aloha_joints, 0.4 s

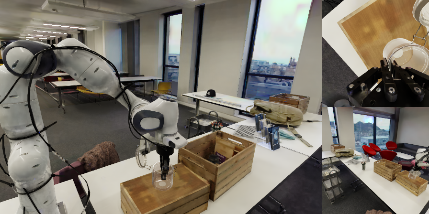R joints -4 -3 -20 -137 -1 133 11, 444 -194 213, -1 1 -100, 55 84 0, 10. Camera 22 -729 705, 57 78 -26, 81 -59 3
[-0.072, -0.053, -0.343, -2.387, -0.010, 2.325, 0.185, 0.11]

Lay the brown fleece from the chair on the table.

[-0.074, -0.046, -0.351, -2.380, -0.009, 2.337, 0.182, 0.42]
